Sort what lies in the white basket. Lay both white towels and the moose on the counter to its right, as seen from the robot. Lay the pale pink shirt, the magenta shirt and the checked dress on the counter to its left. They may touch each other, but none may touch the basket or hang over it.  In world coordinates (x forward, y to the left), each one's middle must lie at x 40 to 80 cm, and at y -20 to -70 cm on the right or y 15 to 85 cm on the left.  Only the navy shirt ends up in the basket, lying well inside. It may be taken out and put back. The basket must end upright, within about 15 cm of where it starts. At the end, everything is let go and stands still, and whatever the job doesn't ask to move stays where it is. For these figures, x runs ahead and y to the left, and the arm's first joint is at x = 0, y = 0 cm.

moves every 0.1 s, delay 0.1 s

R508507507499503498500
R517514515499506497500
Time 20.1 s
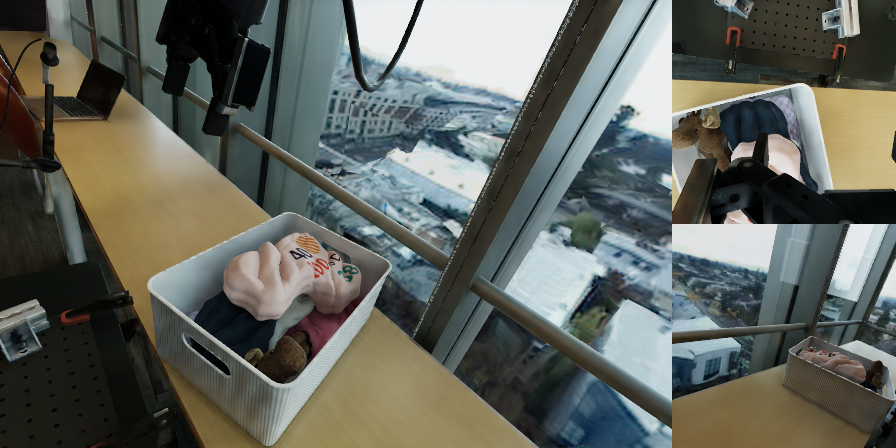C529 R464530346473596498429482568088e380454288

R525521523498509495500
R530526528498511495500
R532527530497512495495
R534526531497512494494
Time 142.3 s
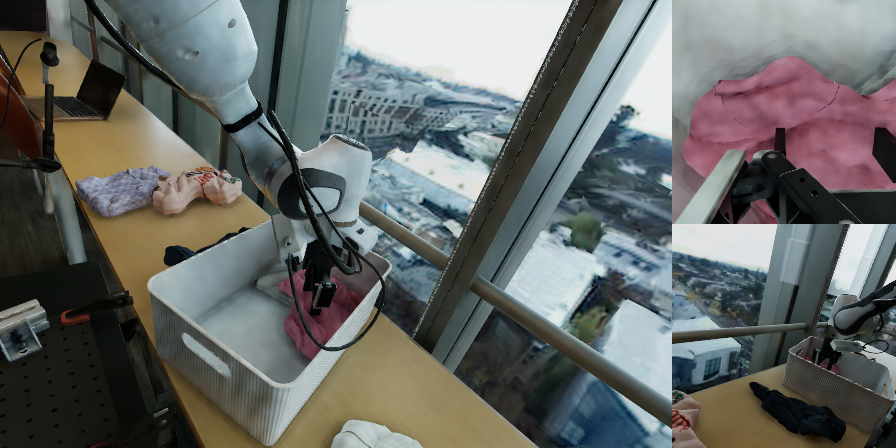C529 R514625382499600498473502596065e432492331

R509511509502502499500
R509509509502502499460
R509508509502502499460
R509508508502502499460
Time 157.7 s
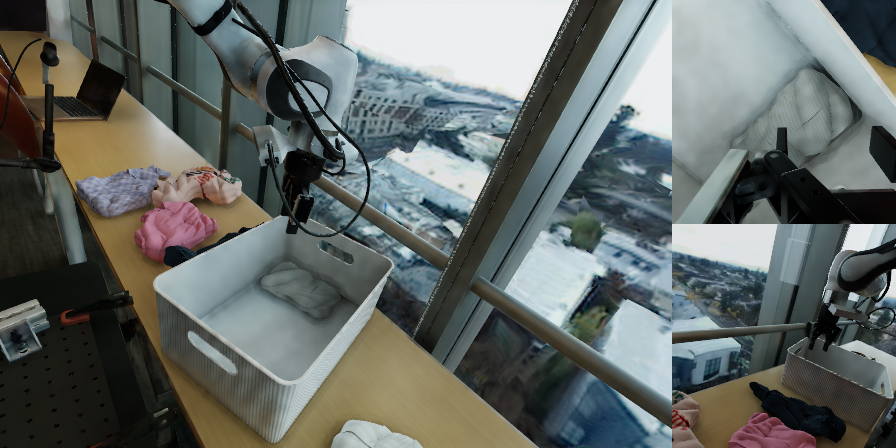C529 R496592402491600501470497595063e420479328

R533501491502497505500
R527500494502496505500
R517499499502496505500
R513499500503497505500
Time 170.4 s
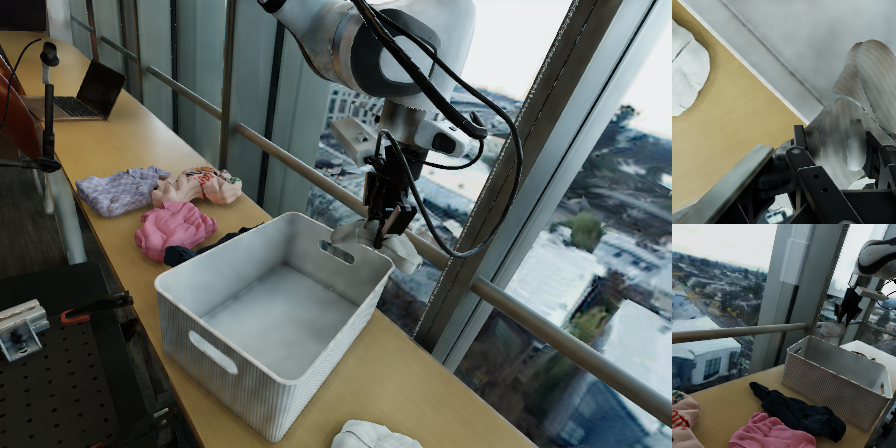C529 R535572369502600499474501596039e427479319

R538498467496498500490
R538500467496498500490
R539501467496498500490
R538505466497498499490
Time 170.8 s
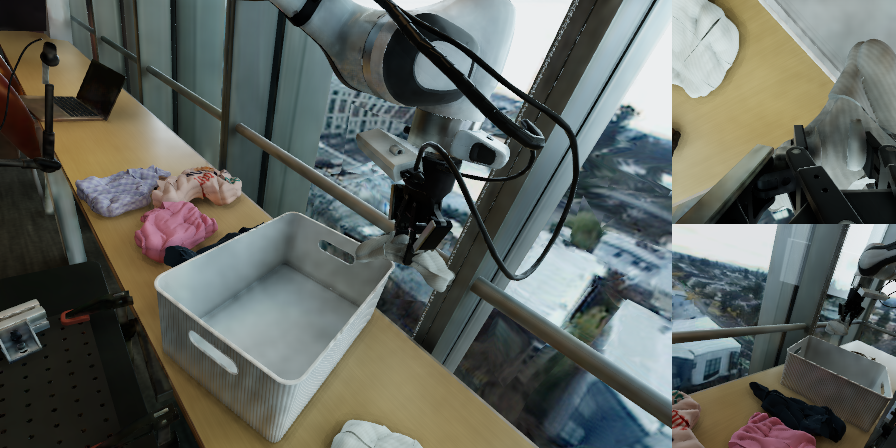C529 R545572360504600497474504596039e433483318

R538508466497498499490
R535514466497498499490
R532519466
R528526468499499500490
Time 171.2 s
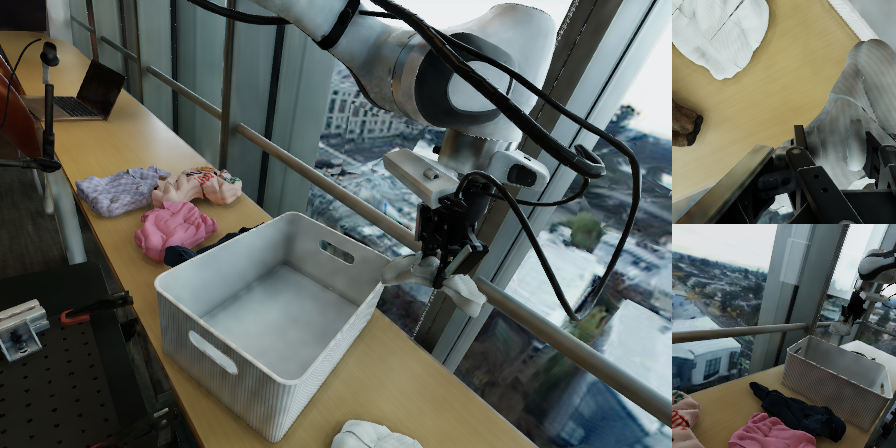C529 R556574351507600495474507596039e438490316

R525531470
R521536473501498499490
R517539477502498499490
R512541481503498499490
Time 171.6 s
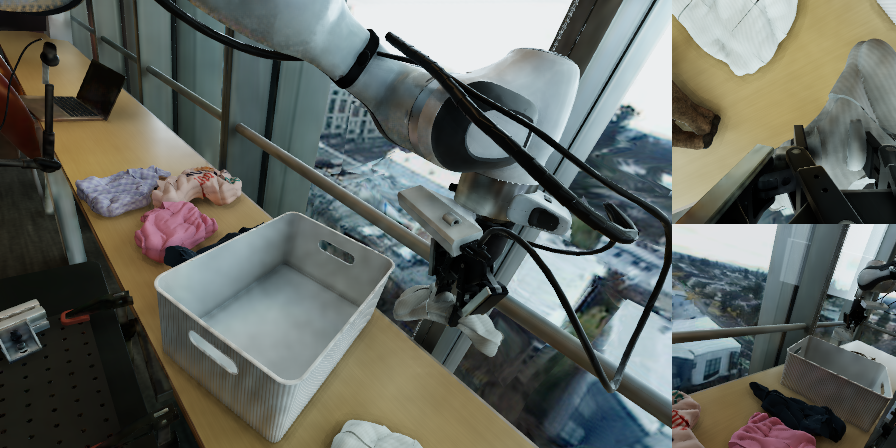C529 R562584341507600493474508596039e443496315

R507543484504498500490
R503544485505498500490
R499545485506499501490
R497545486506499501490
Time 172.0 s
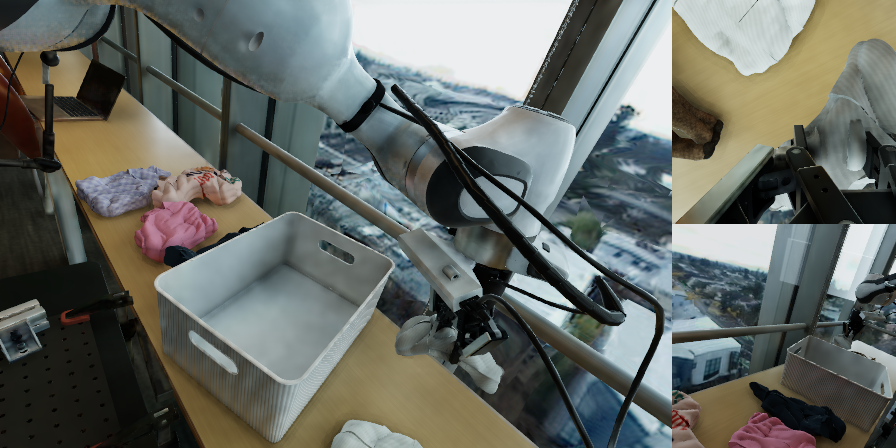C529 R565597336508600495473507596039e447501313

R496545487506499501490
R496545489505498501490
R496545491505498501490
R497532495504499501490
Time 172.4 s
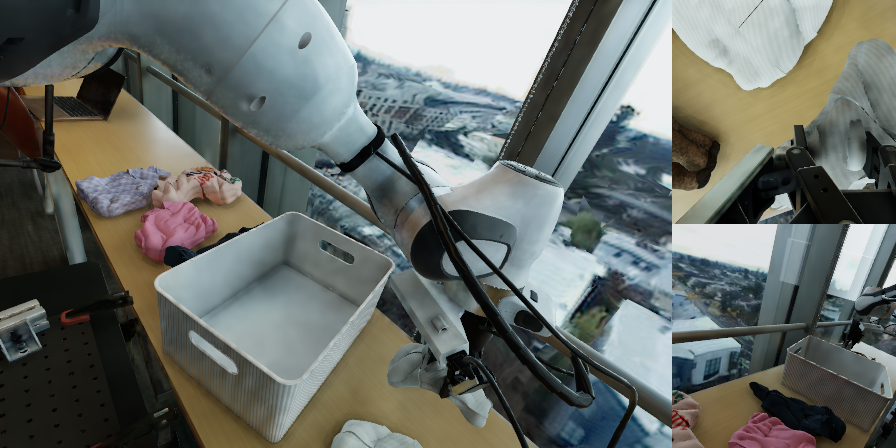C529 R565611332508600497473504596039e449505312

R497529497504499500490
R498526499504499500490
R498524499504499500490
R498518499503499501490
